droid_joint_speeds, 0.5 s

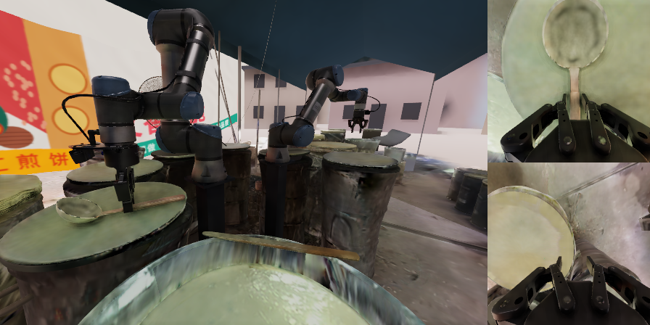R joints -187 -129 -62 -79 90 2, -217 -981 185, 0 0 -100, -99 17 0, 55. L joints 41 -87 -143 -39 90 59, -115 586 55, 0 1 -100, 94 -33 0, 34. Camera -667 684 288, 70 -68 -23, -69 -72 0

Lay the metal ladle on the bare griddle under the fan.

[0.00, 0.00, 0.00, 0.00, 0.00, 0.00, 0.37, 0.00, 0.10, 0.05, -0.15, 0.00, 0.00, 1.00]
